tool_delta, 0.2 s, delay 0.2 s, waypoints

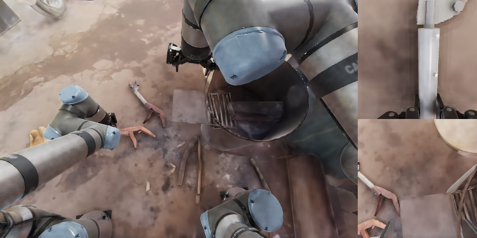R 63 350 358, 5 95 30, 99 -1 -14, 88. L -277 736 302, 17 98 -2, 6 1 100, 22. Camera 752, 6 88 47, 100 -6 0

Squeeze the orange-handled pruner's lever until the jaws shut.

R500337542491475541500 L512515436499500500478
